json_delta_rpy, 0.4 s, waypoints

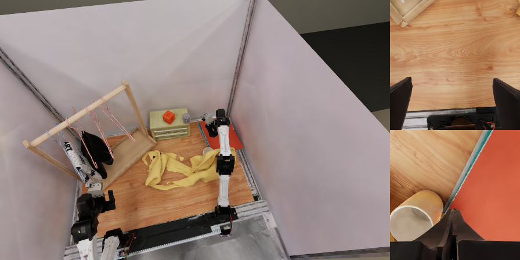R 496 -361 169, 41 36 -84, 56 -82 -8, 0. L 171 304 270, 75 -2 -67, -7 -100 -4, 87. Camera -198 -96 1334, 54 -12 -83, -22 -98 0

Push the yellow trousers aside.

{"right": {"position": {"x": -31.8, "y": 55.4, "z": 44.7}, "rotation": {"roll": -4.9, "pitch": -0.4, "yaw": 1.8}}, "left": {"position": {"x": 2.8, "y": 0.6, "z": 11.5}, "rotation": {"roll": -2.7, "pitch": -1.1, "yaw": 4.3}}}
